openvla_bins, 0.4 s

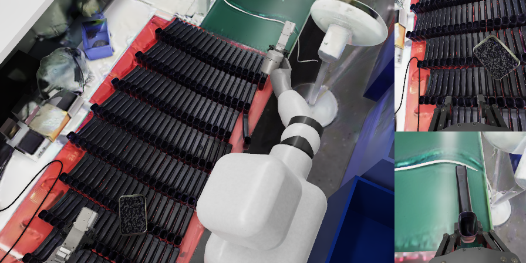R 347 -346 1637, 30 -39 87, 92 37 -15, 23. L -320 274 1107, 6 -24 97, 87 48 7, 42. Camera 1379, 0 -41 -91

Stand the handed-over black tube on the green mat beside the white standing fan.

128 129 130 129 129 128 140 128 128 128 128 128 128 148
